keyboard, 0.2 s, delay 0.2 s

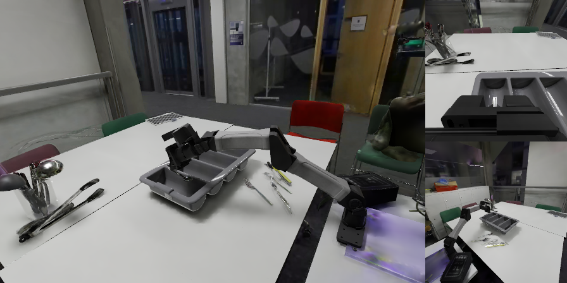R -192 493 839, -69 50 53, 61 0 79, 7. Camera 646, -2 41 91, 100 5 0

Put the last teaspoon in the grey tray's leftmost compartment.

> d1 f19 k1 l1 x7
